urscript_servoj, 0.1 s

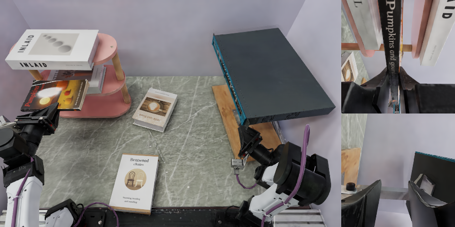R joints -32 97 12 77 -75 -111, 321 -321 139, 73 69 -3, -14 19 97, 39. L joints 28 47 31 13 26 -89, 318 354 296, 100 3 -4, 4 1 100, 12. Camera -89 -44 844, 57 1 -82, 0 -100 -1
servoj([-0.5502, 1.6914, 0.2008, 1.3477, -1.3122, -1.9390]) # right
rq_move(142) # right
servoj([0.4973, 0.8279, 0.5477, 0.2293, 0.4599, -1.5559]) # left
rq_move(220) # left

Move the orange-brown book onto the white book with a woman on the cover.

rq_move(139) # right
servoj([0.4663, 0.9006, 0.5583, 0.3286, 0.4205, -1.5690]) # left
rq_move(255) # left
